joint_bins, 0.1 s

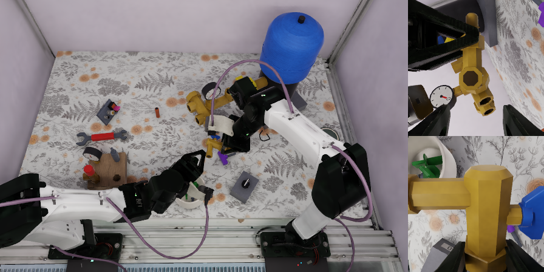R joints 29 93 77 -64 -22 -53, 256 -94 154, -4 40 -91, 99 -10 -9, 26. L joints -72 76 31 25 -35 97, 206 -16 180, 78 -55 -28, -3 42 -91, 43. Camera -161 4 956, 49 -4 -87, -1 -100 4

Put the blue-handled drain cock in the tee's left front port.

128 128 129 128 128 129 0 131 135 131 131 131 129 121
